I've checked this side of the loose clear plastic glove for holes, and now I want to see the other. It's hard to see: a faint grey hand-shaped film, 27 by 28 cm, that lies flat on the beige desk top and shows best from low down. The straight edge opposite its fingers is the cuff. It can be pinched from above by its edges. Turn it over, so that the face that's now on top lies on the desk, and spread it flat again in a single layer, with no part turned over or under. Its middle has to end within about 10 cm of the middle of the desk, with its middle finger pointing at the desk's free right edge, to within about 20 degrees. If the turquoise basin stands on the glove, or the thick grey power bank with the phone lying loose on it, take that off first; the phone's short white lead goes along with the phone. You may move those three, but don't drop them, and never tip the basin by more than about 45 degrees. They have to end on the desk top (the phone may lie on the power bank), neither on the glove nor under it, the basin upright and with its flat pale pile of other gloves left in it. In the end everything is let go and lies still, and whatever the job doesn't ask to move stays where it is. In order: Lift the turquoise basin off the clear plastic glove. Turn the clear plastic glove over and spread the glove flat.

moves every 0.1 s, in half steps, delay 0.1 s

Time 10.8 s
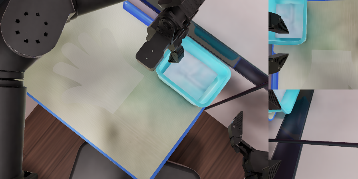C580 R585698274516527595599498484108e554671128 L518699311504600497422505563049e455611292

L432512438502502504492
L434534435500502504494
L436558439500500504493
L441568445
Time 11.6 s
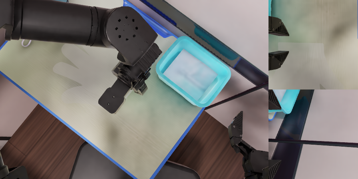C580 R585698274516527595599498484108e554671128 L496718291501600501422500563037e431614293

L488530485
L495510493
hold
hold
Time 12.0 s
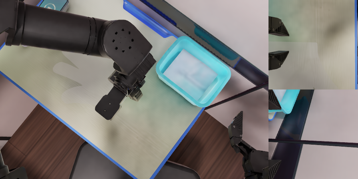C580 R585698274516527595599498484108e554671128 L494724289500600500422500563037e430618293

L500518498
L497536494
L495548491500502500500
L495548493
L498536496
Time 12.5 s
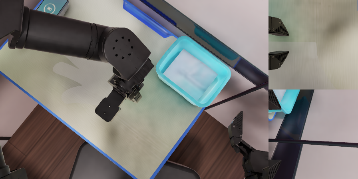C580 R585698274516527595599498484108e554671128 L493731288501600501423500563037e430621293

L500524498
L502510500500502500464
L500504500500502500464
L500500502500500500473
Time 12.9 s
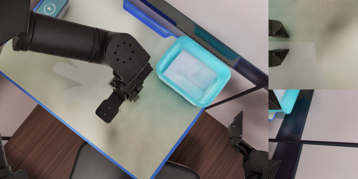C580 R585698274516527595599498484108e554671128 L493735288501600501423500564018e431624293

L500500500500500502492
L500500500500500502493
L502500500500500500493
hold
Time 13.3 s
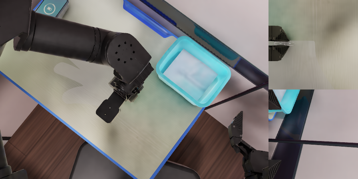C580 R585698274516527595599498484108e554671128 L493735288500600501423500564008e432624293

hold
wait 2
L494462487496502497493
L491424475493502493493
L494406468492502487493
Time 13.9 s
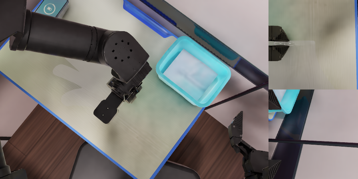C580 R585698274516527595599498484108e554671128 L492731285501600498423502564008e428622292

L493410459488504483493
L489414455485506480493
L489414455485504478493
L488414453481504476493
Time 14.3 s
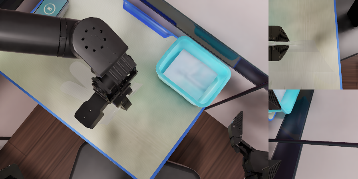C580 R585698274516527595599498484108e554671128 L490713277513598488425518564008e415615288

L490416453479504474493
L501418472490502485493
L509418487
L513396494
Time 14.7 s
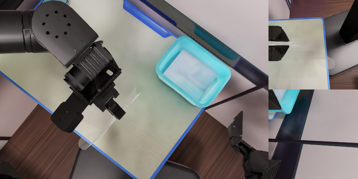C580 R585698274516527595599498484108e554671128 L488696268525594477429534562008e403611282

L511376495
L523370489
L532372482
L523414489
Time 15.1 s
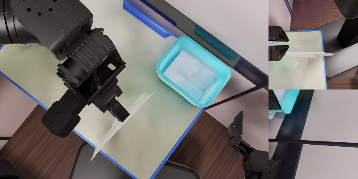C580 R585698274516527595599498484108e554671128 L492672265525594476430535562008e404601279

L508454503
L495514507
L491556511
L474592517
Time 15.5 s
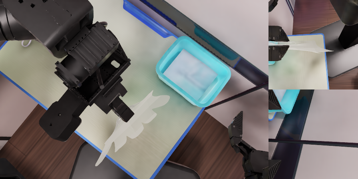C580 R585698274516527595599498484108e554671128 L493667266526594479430534563008e405597278

L461606527
L443604545
L433594562
L443572565
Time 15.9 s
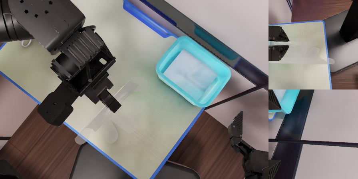C580 R585698274516527595599498484108e554671128 L484687274525594478431533564008e401608279

L456554558496496498493
L468532554
L472520550
L478512551500496500493
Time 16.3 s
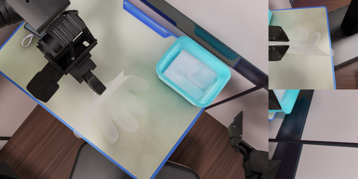C580 R585698274516527595599498484108e554671128 L475697286526594477430535562008e399614279

L478510551
L478512551500498498493
L480514551498498498493
L480522549498496498493
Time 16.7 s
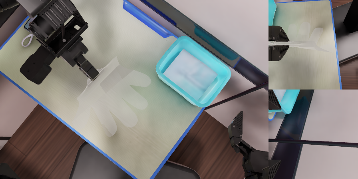C580 R585698274516527595599498484108e554671128 L470700296527593477429536561008e400616280

L480530549
L477538545
L481540543500498498493
L481542541e515508510
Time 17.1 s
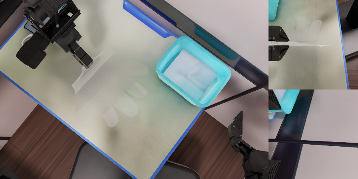C580 R585698274516527595599498484108e554671128 L465707306528593477428536559008e403620283

L478542539498496500493e520502512
L472538540
L470536538
L468528538
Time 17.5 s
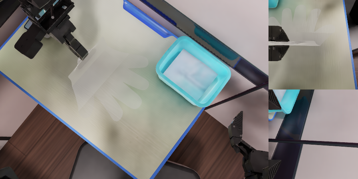C580 R585698274516527595599498484108e554671128 L459716314529593477427537558008e406622284

L465522540
L460526539502500502493e515488508
L460534539505500505493e515486508
L456534533507500511493
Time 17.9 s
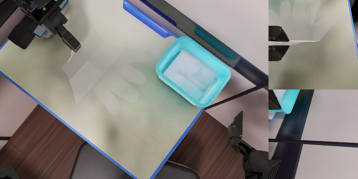C580 R585698274516527595599498484108e554671128 L452721323529593478427536558008e409623286

L467534526507500511493
L480532517507500509493
L489532509507500509493
L497518504
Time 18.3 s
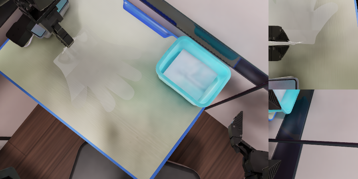C580 R585698274516527595599498484108e554671128 L446728328522596483425527560008e411623287

L502504500
L504498502
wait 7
L500500500500500500518
L500500500500500500518
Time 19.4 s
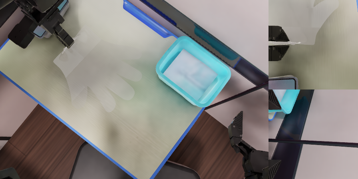C580 R585698274516527595599498484108e554671128 L446730328520597484424526560009e411624287

L500500500500500500515
L500500500500500500506
hold
hold
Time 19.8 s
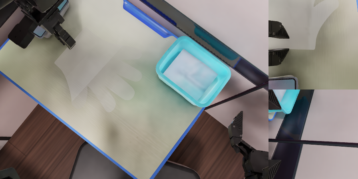C580 R585698274516527595599498484108e554671128 L446730328520597484424526560024e411624287

hold
hold
L500478500502500502500
L500454500503500506500
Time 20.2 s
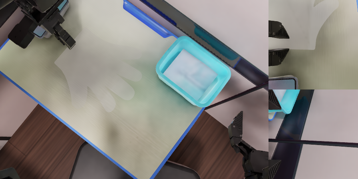C580 R585698274516527595599498484108e554671128 L446729328520597484424525560024e411623287

L500430504507500507500
L500420504509500509500
L498426504507500507506e495448493
L500438504507500505506e501448494
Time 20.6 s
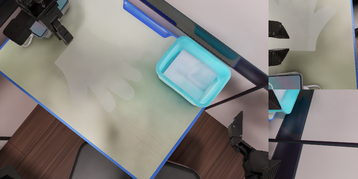C580 R585698274516527595599498484108e554671128 L446716328515598488423519561025e409618286

L493468505505500505500
L494490503
L494502497
L496502498
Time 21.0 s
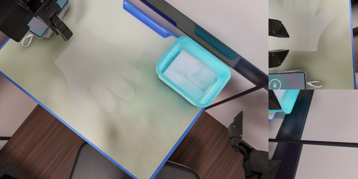C580 R585698274516527595599498484108e554671128 L446709328513599491423516561030e409612285

L496502498
hold
hold
hold
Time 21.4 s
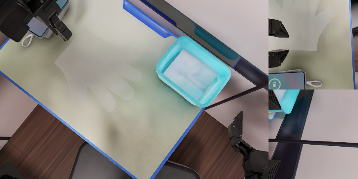C580 R585698274516527595599498484108e554671128 L446710328512599491422515561030e409612285

hold
hold
hold
hold
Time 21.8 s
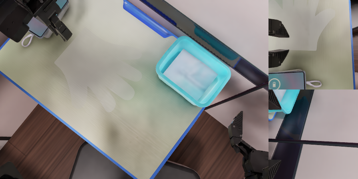C580 R585698274516527595599498484108e554671128 L446710328512599491422515561030e409612285

hold
hold
hold
hold
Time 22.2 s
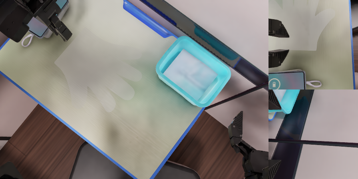C580 R585698274516527595599498484108e554671128 L446710328512599491422515561030e409612285

hold
hold
hold
hold
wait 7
done
